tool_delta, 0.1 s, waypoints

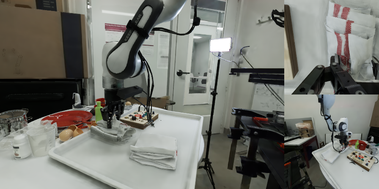R -120 247 572, 0 100 2, -48 2 -88, 48. Camera 303, 0 18 98, 100 -2 0

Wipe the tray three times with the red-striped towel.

R512455507498502500460
